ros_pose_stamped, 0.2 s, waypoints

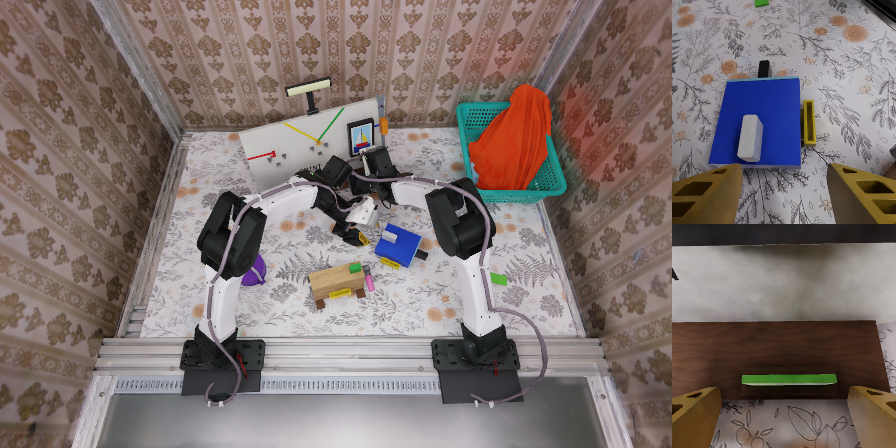R 516 -65 28, 66 22 -72, 32 -95 0, 73. L 290 -62 98, -27 -74 -62, -91 41 -10, 47. Camera -165 4 949, 49 2 -87, 0 -100 -3
right_pose: {position: {x: 0.5160, y: -0.0649, z: 0.0285}, orientation: {x: -0.914, y: -0.148, z: -0.372, w: 0.062}}
right_gripper: {position: 0.0728}
left_pose: {position: {x: 0.2903, y: -0.0620, z: 0.0984}, orientation: {x: 0.470, y: -0.767, z: 0.272, w: 0.341}}
left_gripper: {position: 0.0472}

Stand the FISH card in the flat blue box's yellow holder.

right_pose: {position: {x: 0.5239, y: -0.0639, z: 0.0383}, orientation: {x: -0.909, y: -0.146, z: -0.385, w: 0.065}}
right_gripper: {position: 0.0739}
left_pose: {position: {x: 0.2903, y: -0.0620, z: 0.0980}, orientation: {x: 0.468, y: -0.769, z: 0.273, w: 0.339}}
left_gripper: {position: 0.0478}
